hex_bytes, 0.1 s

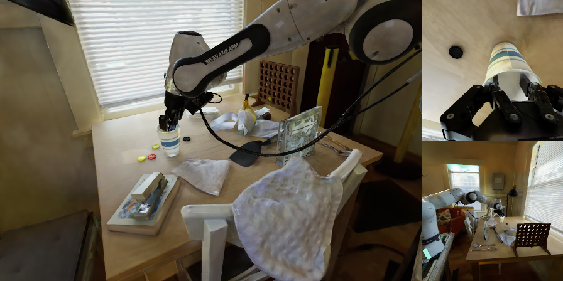R -174 351 740, -32 94 14, -39 0 -92, 42. Camera 441, -3 47 88, 100 6 0

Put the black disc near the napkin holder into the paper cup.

800800800800800800859
